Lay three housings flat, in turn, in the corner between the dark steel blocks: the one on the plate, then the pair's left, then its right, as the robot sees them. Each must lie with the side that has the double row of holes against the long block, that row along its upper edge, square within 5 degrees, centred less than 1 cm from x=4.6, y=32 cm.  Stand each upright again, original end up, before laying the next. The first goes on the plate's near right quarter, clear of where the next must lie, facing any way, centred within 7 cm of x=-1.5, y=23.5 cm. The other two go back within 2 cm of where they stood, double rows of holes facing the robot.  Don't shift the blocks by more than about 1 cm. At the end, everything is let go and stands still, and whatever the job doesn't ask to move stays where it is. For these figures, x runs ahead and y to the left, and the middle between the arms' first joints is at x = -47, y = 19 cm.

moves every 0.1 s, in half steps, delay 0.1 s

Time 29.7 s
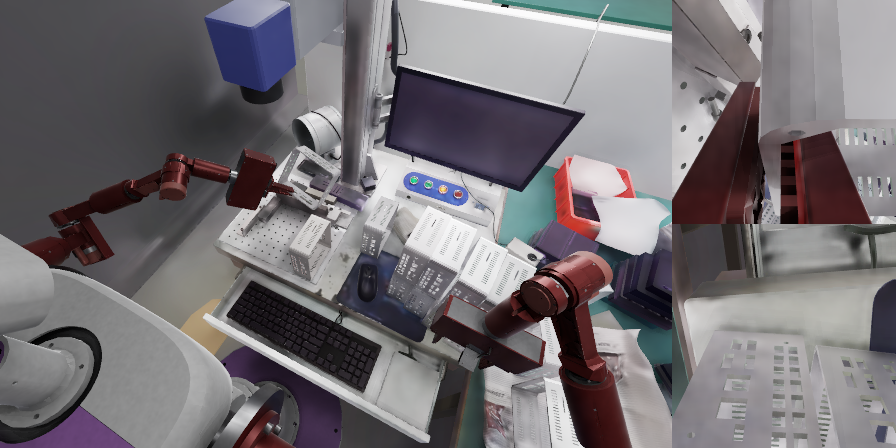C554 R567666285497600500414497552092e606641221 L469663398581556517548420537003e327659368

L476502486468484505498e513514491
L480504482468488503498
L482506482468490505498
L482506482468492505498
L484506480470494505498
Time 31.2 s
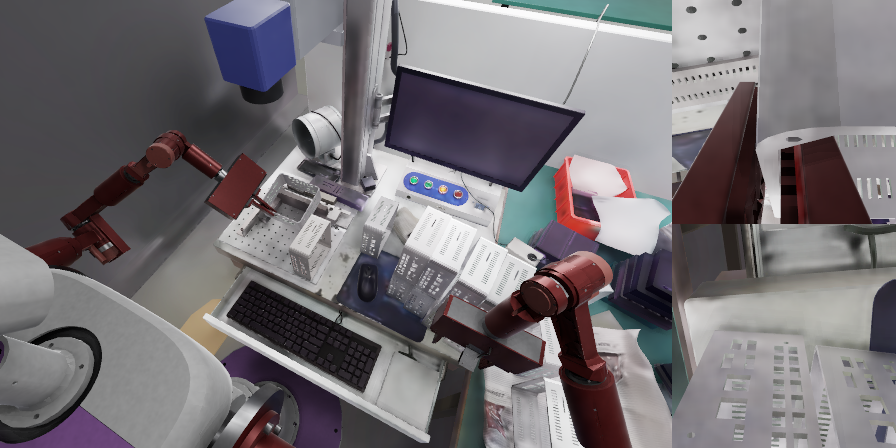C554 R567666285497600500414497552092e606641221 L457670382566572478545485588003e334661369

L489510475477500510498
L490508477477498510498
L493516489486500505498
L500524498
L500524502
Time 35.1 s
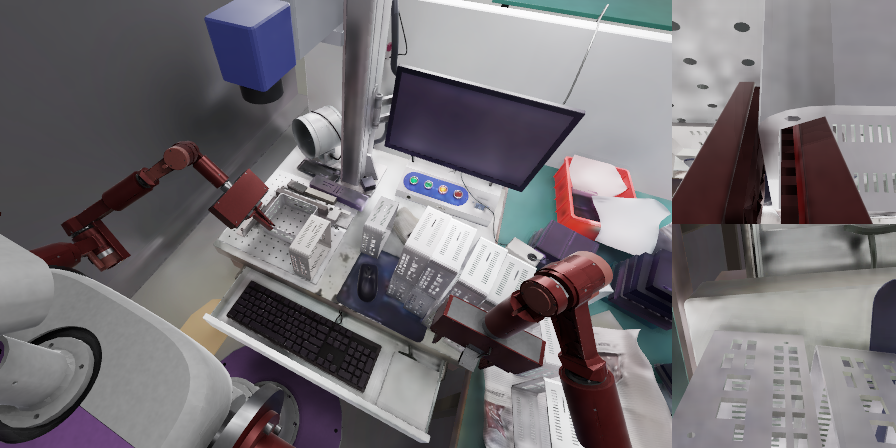C554 R567666285497600500414497552092e606641221 L455683380563571468545501589003e333664366

hold
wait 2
L500494496
L501486490
L501470488
L501456488
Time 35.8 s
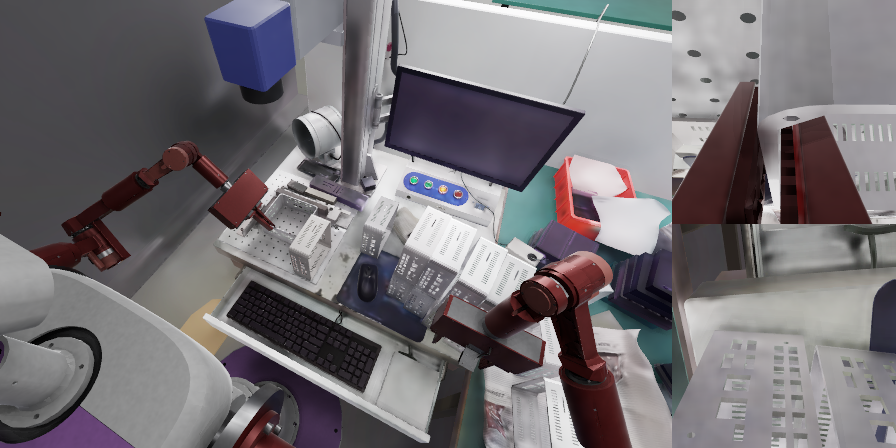C554 R567666285497600500414497552092e606641221 L455681378562571468544502590003e333663367

L501440494
L502432500
L502458502
L502486502
L500498500
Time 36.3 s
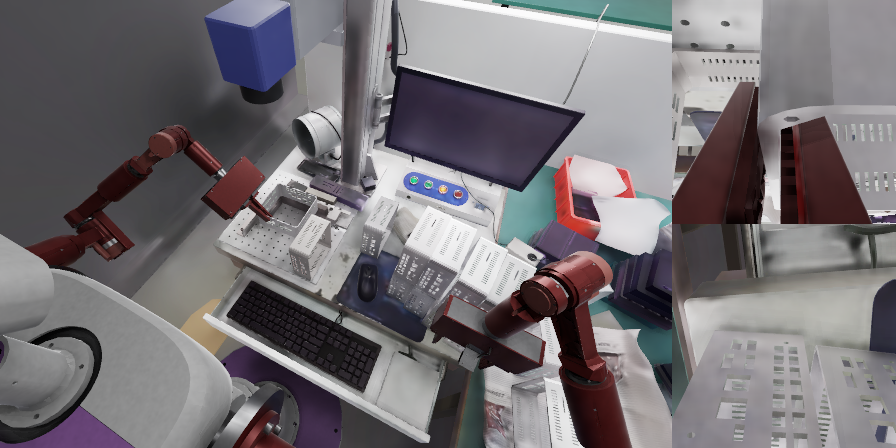C554 R567666285497600500414497552092e606641221 L455669378562571469544501590003e336659371

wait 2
L510486517512508495498
L518472536521514490498
L525462548527518489498
L529458551529520489498
L529456549529520489498
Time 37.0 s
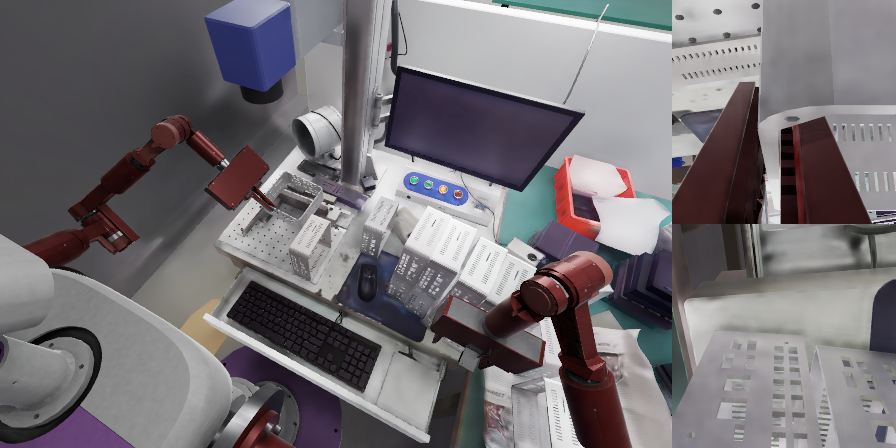C554 R567666285497600500414497552092e606641221 L460663387564572473555482581003e340656375

L529460545529522489498
L528464541531522489498
L528466537531522489498
L527470531529522491498
L527474525527520491498
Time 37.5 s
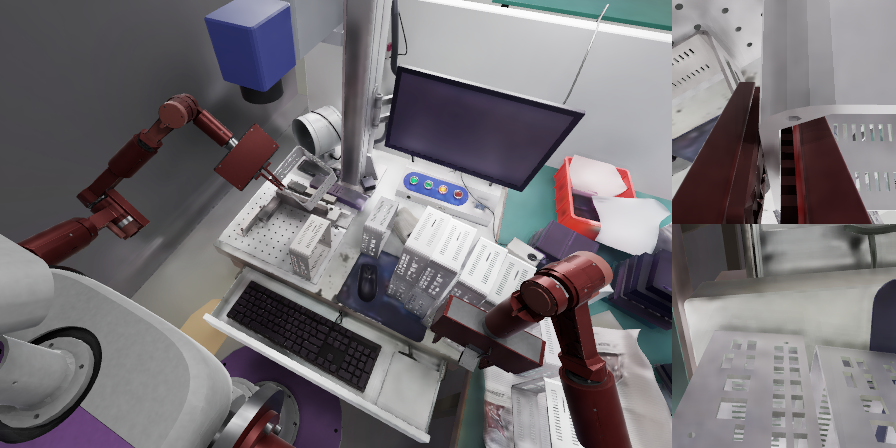C554 R567666285497600500414497552092e606641221 L467654397566572479567456560003e347649381

L524480518523520492498
L522484514521518494498
L523486510523520494498
L523488508525522493498
L525490505527522493498
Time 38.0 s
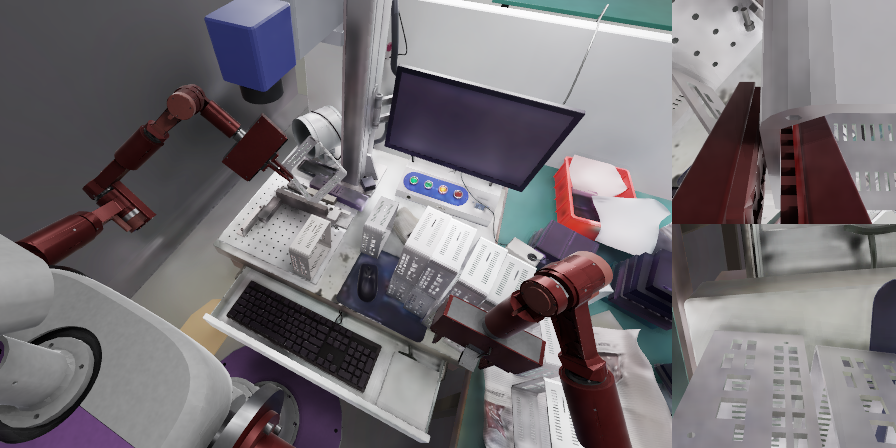C554 R567666285497600500414497552092e606641221 L473650401567572482573440534003e352646384

L526492503527524491498
L526494501527526491498
L526496501527526493498
L526498501527524493498
L526498499527526493498
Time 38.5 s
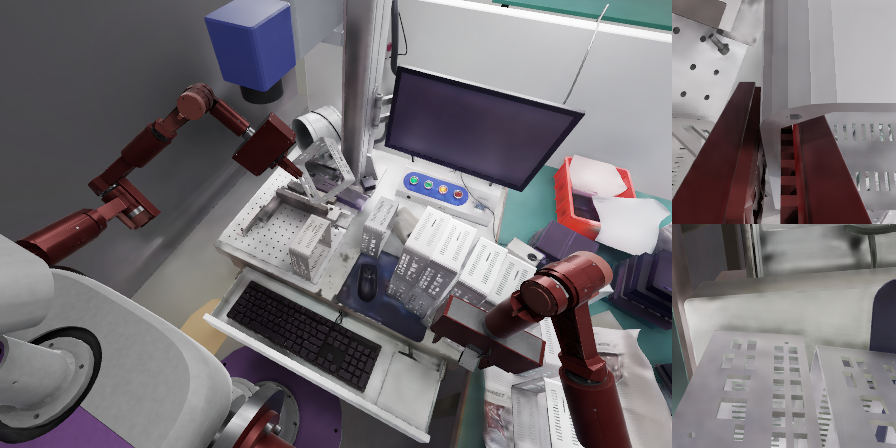C554 R567666285497600500414497552092e606641221 L480649401569571485572430499003e356644385

L526502499527526493498
L526502503525526493498
L527504505525526493498
L527506505525526493498
L525508505525526493498
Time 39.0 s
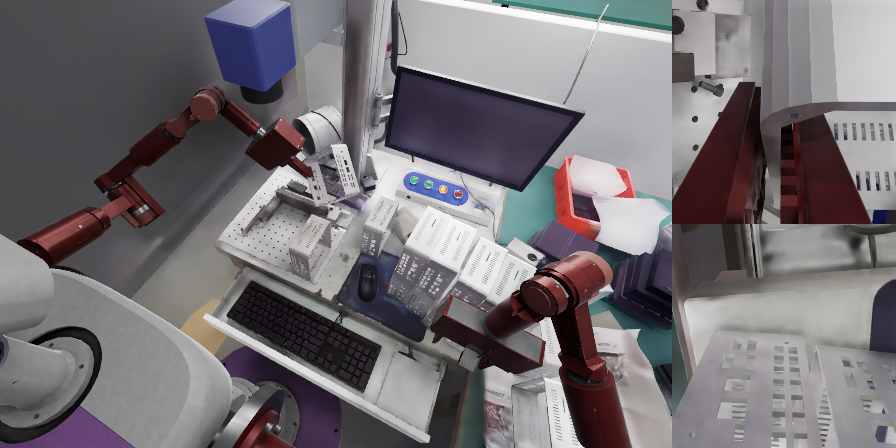C554 R567666285497600500414497552092e606641221 L487650402569570485562431464003e361642385

L525508505523524494498
L525508507523524494498
L525508507525526493498
L525508505525526493498
L525508505525524493498
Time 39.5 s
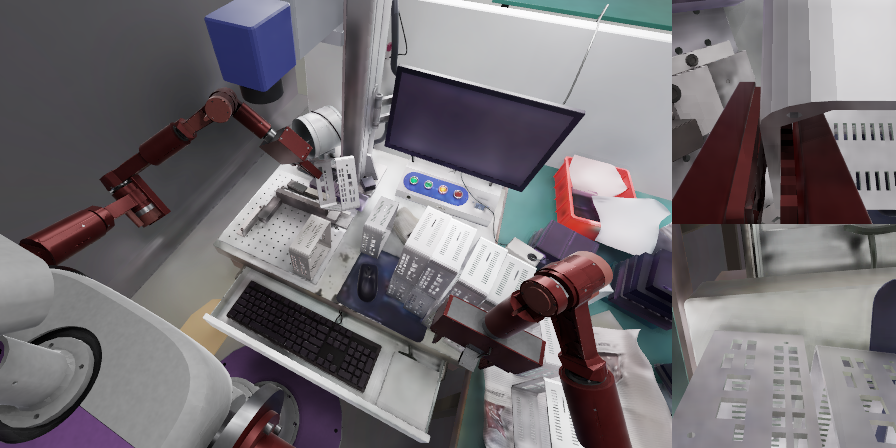C554 R567666285497600500414497552092e606641221 L493653404570570484545440434003e365641386

L525508505525524491498
L525508505525526491498
L524508503525524493498
L524508501527524493498
L526508501527526491498
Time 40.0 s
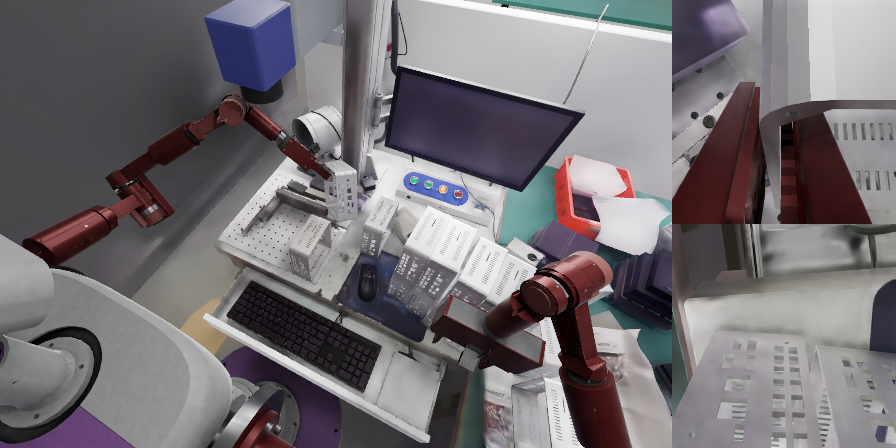C554 R567666285497600500414497552092e606641221 L499655405571569485523457412003e369640385

L526508501525524493498
L526508499523522494498
L526508499523524494498
L526508497520522496498
L526508497518520496498
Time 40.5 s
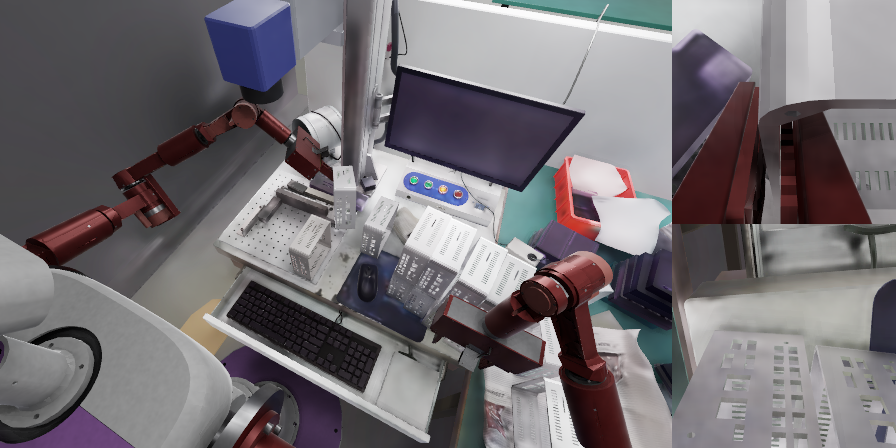C554 R567666285497600500414497552092e606641221 L506658405572568484499478403003e374639385

L526506495518522496498
L525506493516520496498
L525506493512518499498
L525508493512518499498
L527506491510518499498
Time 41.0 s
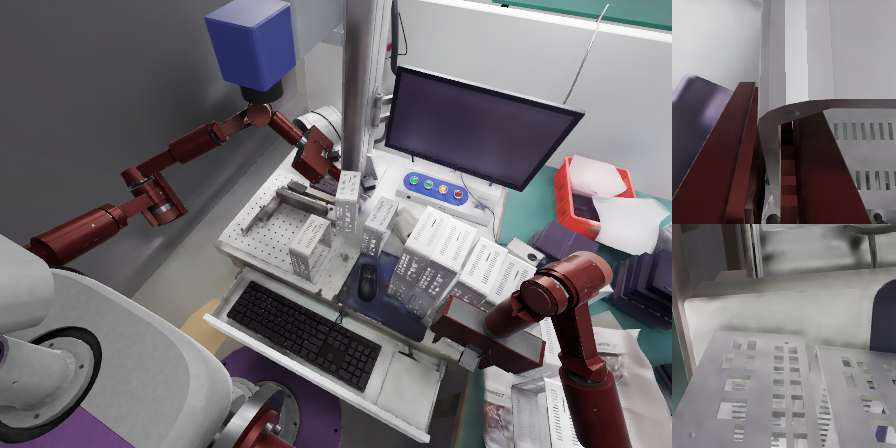C554 R567666285497600500414497552092e606641221 L513660404570569480480492402003e381636384

L525506491506518501498
L525506491506518501498
L527504489506516499498
L527504489504516500498
L525506489502516502498
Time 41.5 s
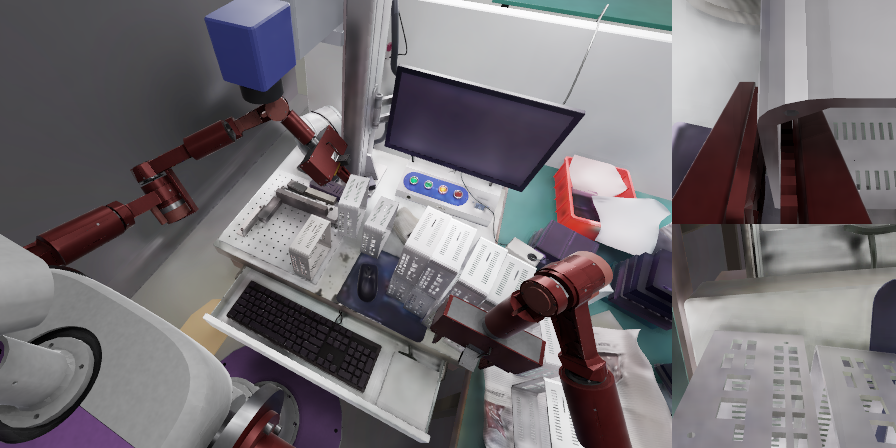C554 R567666285497600500414497552092e606641221 L519662402566570473464498407003e391631382

L525504487502516502498
L525504489502516500498
L525508489500514500498
L525510489500514500498
L521508490500512500498
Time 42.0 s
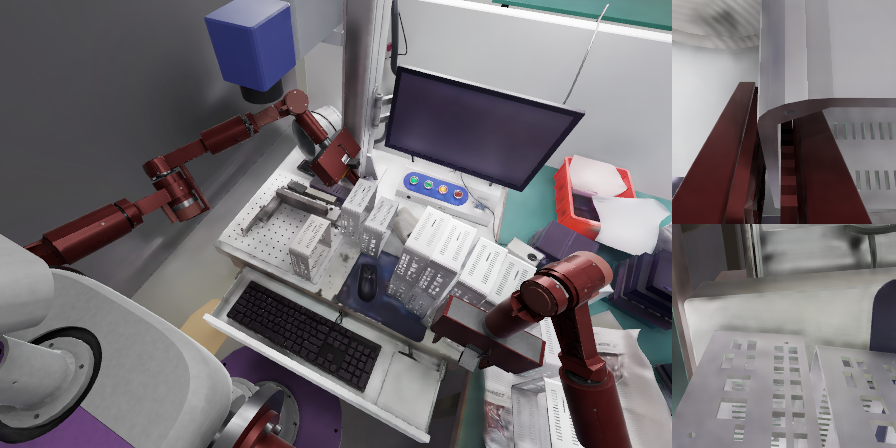C554 R567666285497600500414497552092e606641221 L525664400561571465451500413003e402625379

L514514495
L506522499
L502526502e498498502
L504524502e500496500
L504524504
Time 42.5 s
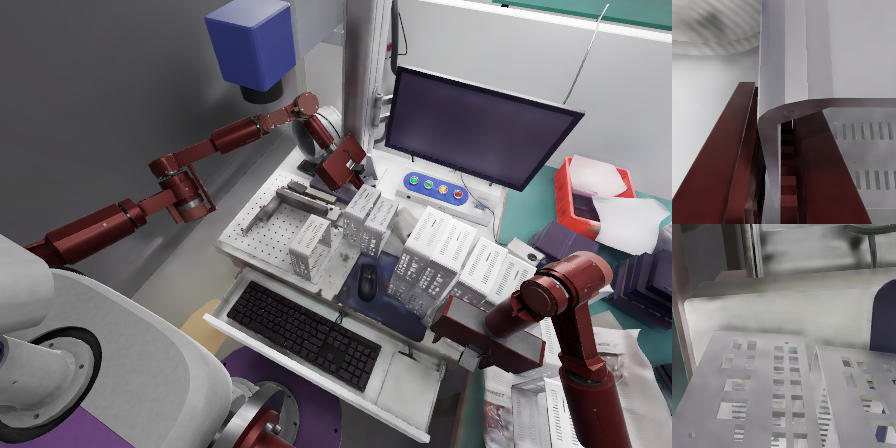C554 R567666285497600500414497552092e606641221 L528669399560571463448500415003e407622377

L504526504
L502526502
L502514498500500500514
L500504500500500500514
L500502500500500500507
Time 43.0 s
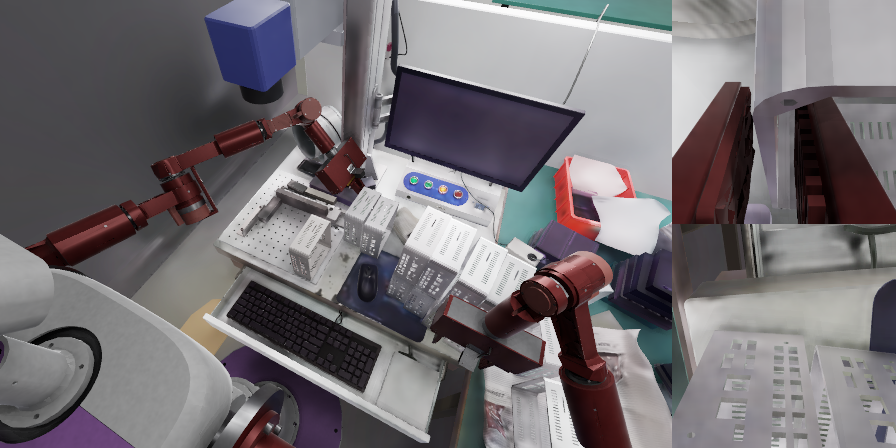C554 R567666285497600500414497552092e606641221 L528673400561570463449500414016e408623376

hold
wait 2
L485484510
L472466517
L466450524498494498500
L466438526497488494500
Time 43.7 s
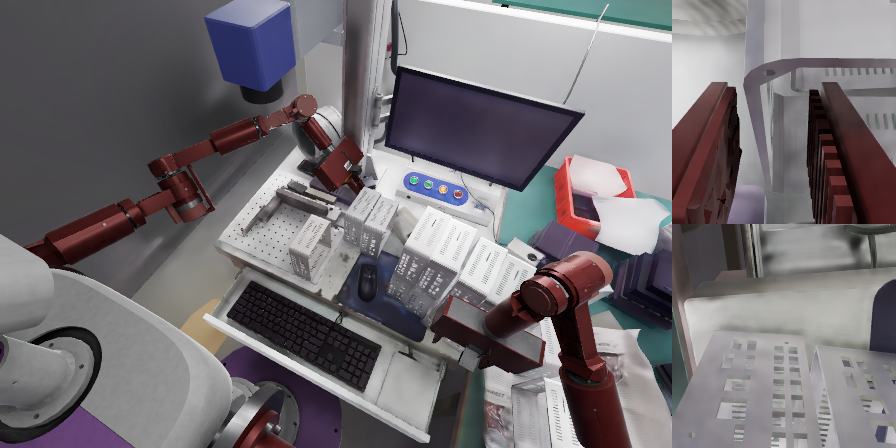C554 R567666285497600500414497552092e606641221 L524667402562570464450499413016e402624379

L492440515497478488491e427518536
L515448507494470483491e434526525
L522466498494476485500
L522480498497484490500
L522486498497486492500
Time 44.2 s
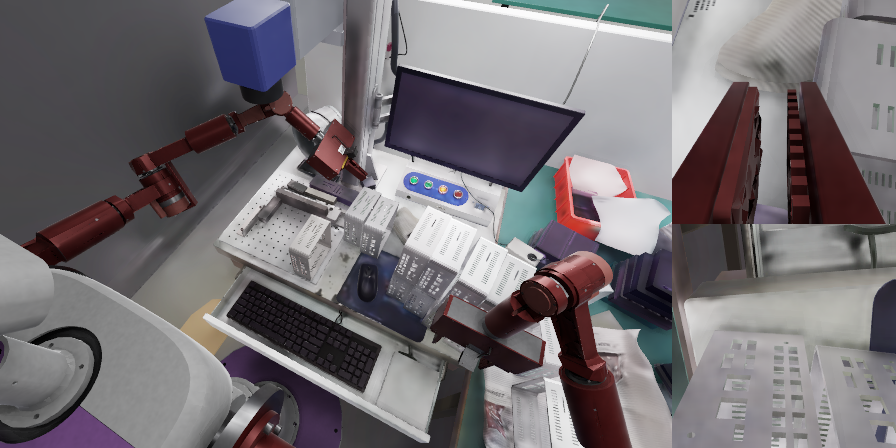C554 R567666285497600500414497552092e606641221 L526655405575561475469500405006e389628384

L522486496497486490500
L514494497497492494500
hold
hold
hold
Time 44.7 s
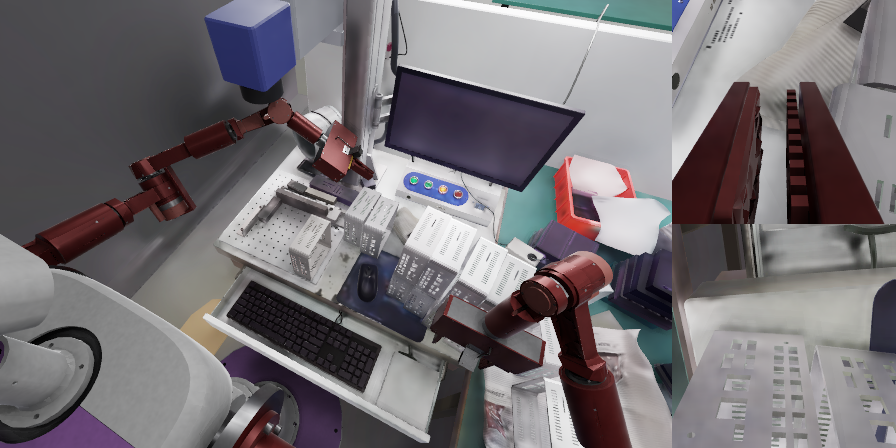C554 R567666285497600500414497552092e606641221 L530653403579557479474499403006e389630384

hold
L510504497500496502500
L519508492500490504500
L521510492503488506500
L521510490503488506500
L523510492501488506500
L523510492500488504500
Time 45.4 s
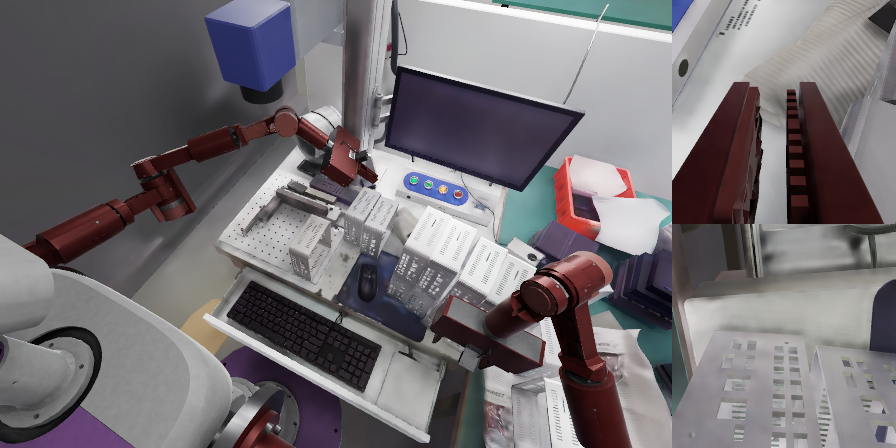C554 R567666285497600500414497552092e606641221 L534656402578561488486498401006e391629383

L523508492502488504500
L521510492503488506500
L523510492501488506500
L523508492500488504500
L523508490500488504500
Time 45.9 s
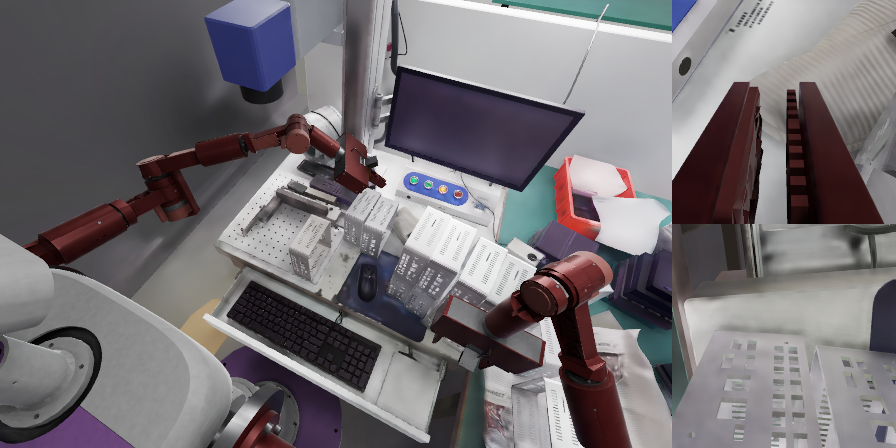C554 R567666285497600500414497552092e606641221 L540659400576565497498498400006e396628381

L521510492501488506500
L523508492503488506500
L523508492502488504500
L521512490500490504500
L519516490501492506500
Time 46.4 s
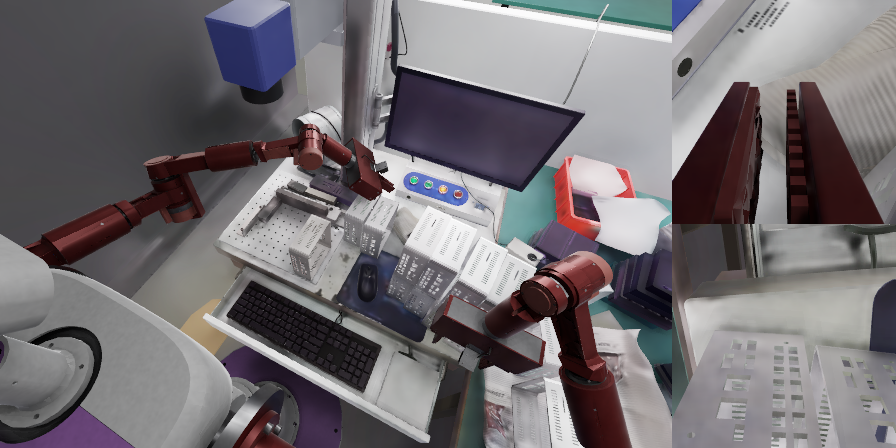C554 R567666285497600500414497552092e606641221 L546662398573568506509499400006e402626379

L515518490501496506500
L513518491
L507516487500500504500e508488499
L500514482e500486504
L492506481
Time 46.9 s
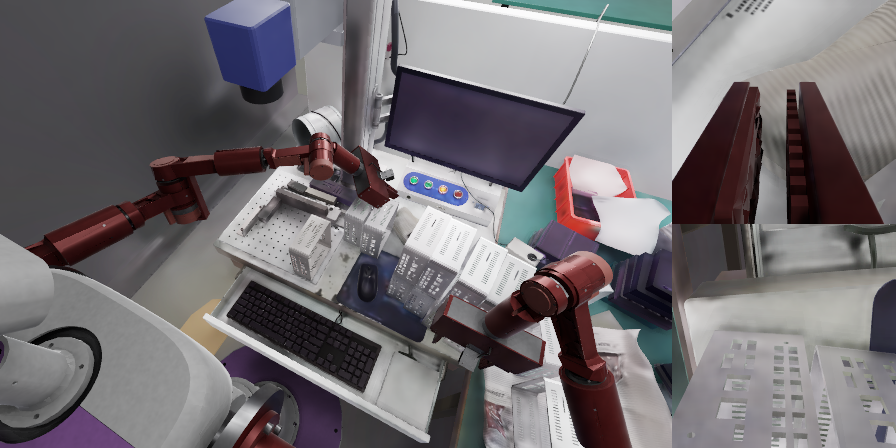C554 R567666285497600500414497552092e606641221 L549666394570571507511500401006e405624377

L488502479
L488500481
L490502483
L493484491499504494500
L494464497501508488500
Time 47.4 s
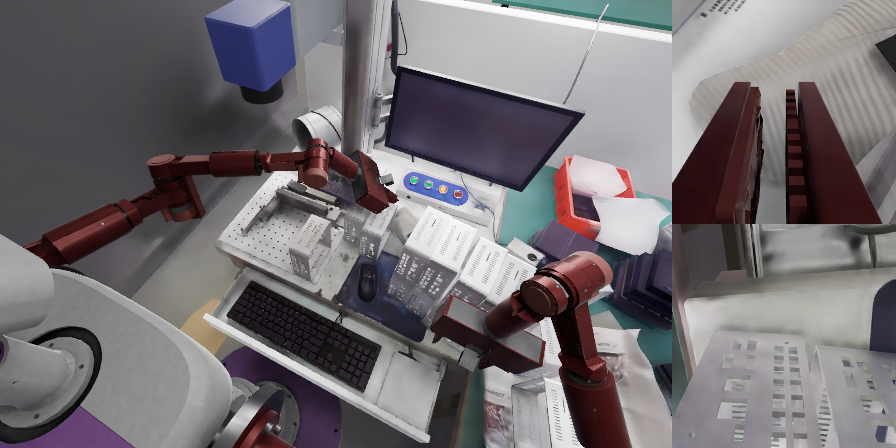C554 R567666285497600500414497552092e606641221 L547664390571570507509500400005e401625379

L469450493500516484540
L446440485500524482540
L461466494499514490521e450502525
L488492501
L498502504
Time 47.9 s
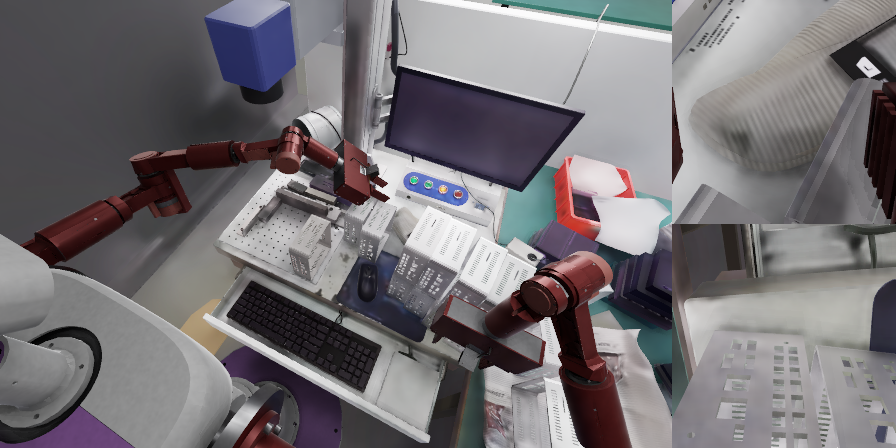C554 R567666285497600500414497552092e606641221 L539655389578562498498500400045e390627384

hold
hold
hold
L497500492500504502500e500506498
L485502473498512502500e499526492
L467502453498520502500e492550483
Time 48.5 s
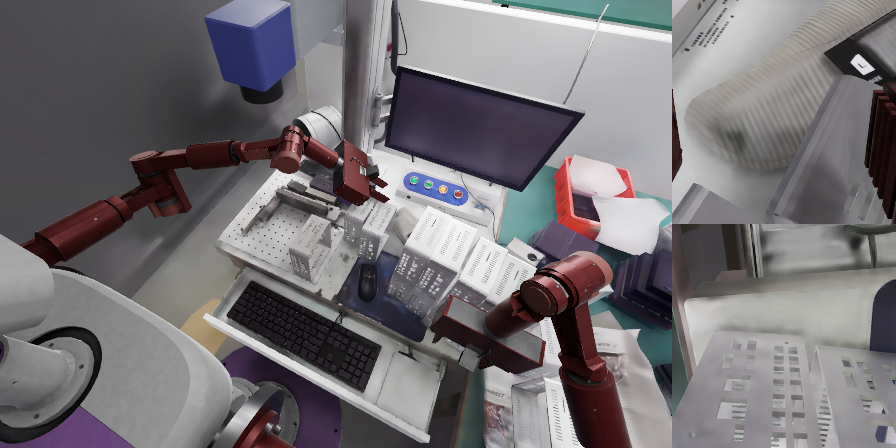C554 R567666285497600500414497552092e606641221 L538654386578562495493500400046e390630383

L447504439496528504500e489572473
L433502435496536502500e488584463
L422504442496538498500e484588457
L417504452495536494500e481586454
L420506464497532492500e483576454
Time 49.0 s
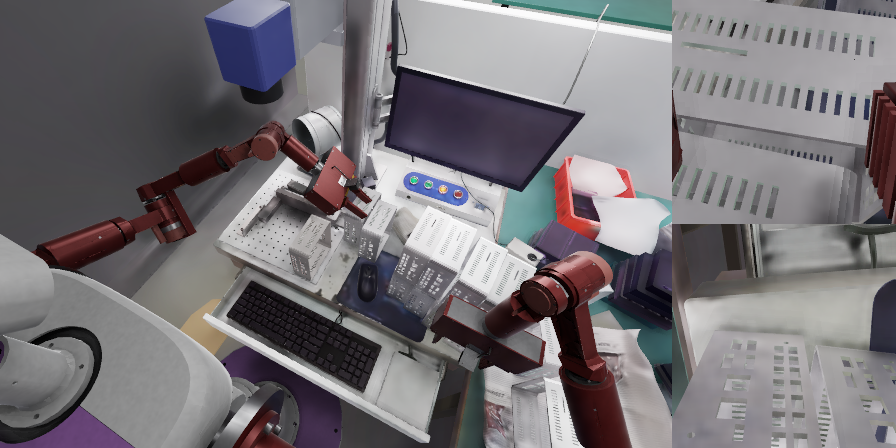C554 R567666285497600500414497552092e606641221 L520655372572562470462499407046e387647375

L431506475497524492500e486558459
L456504486498514496500e491536475
L483504496e497514490
hold
hold
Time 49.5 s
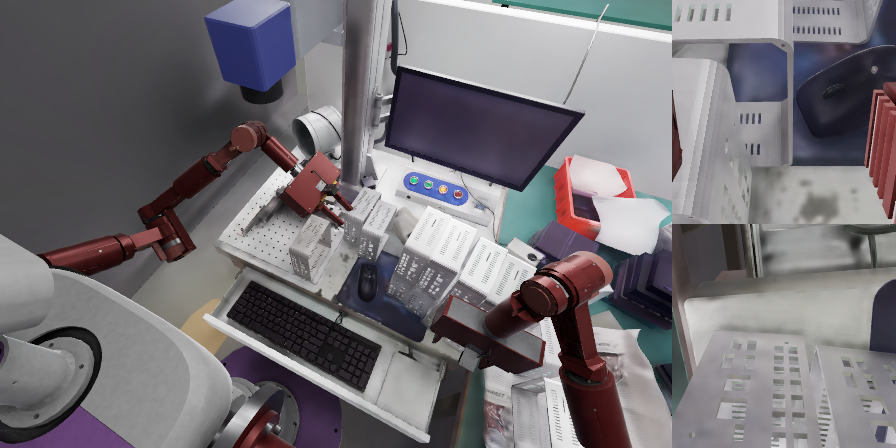C554 R567666285497600500414497552092e606641221 L510655368570559461451500413046e385656369

hold
hold
L506508495503500508470
L513516491506498515470
L517516488508498517487
L515516488508500517500
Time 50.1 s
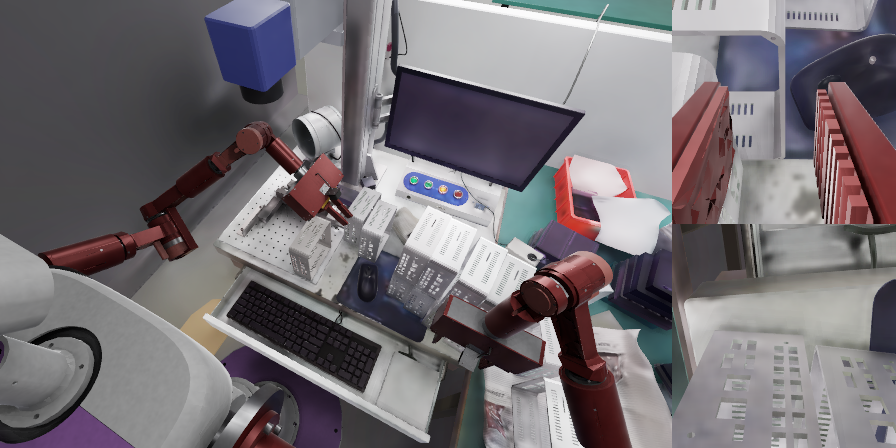C554 R567666285497600500414497552092e606641221 L512658366565566463452498412018e388654369

L515516488508500515500
L515518488505500512500
L517520490503500506500
L517520490e503490506
L515518490e499492508
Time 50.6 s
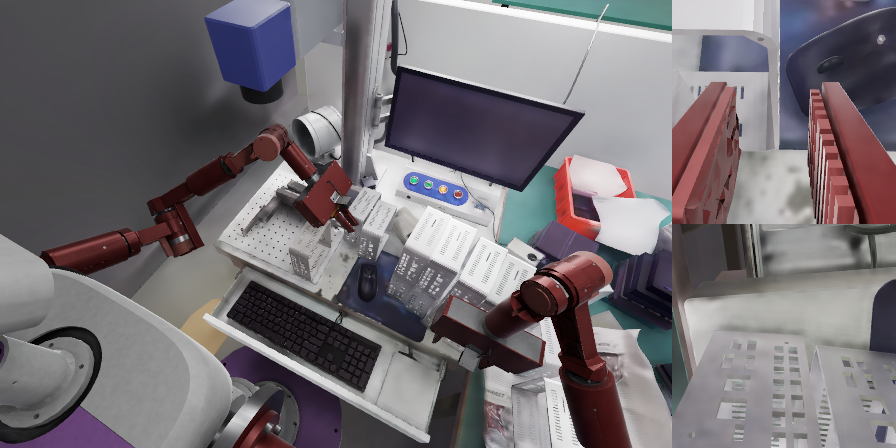C554 R567666285497600500414497552092e606641221 L517663363559573465452497412016e393650370

L515518492
L515518492
L515520490
L515520490
L515520490e502494504
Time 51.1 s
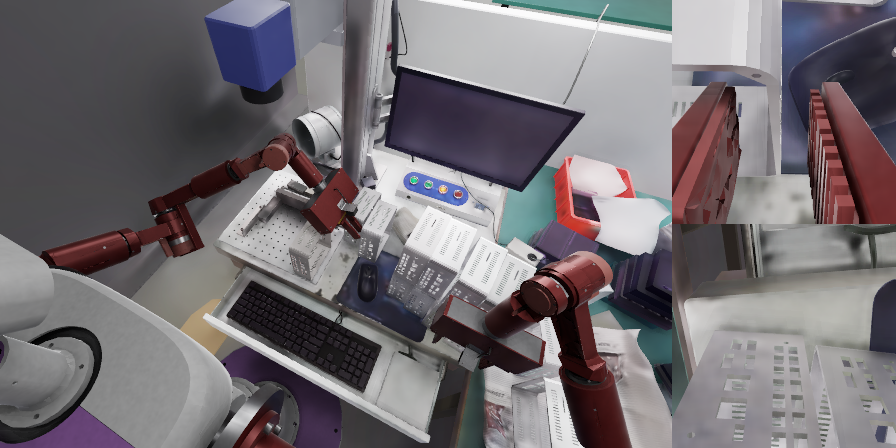C554 R567666285497600500414497552092e606641221 L520668361559573466452497412016e394650369

L515520490e501492506
L513520493
L508508497500500500484
L502502500500500500484
hold
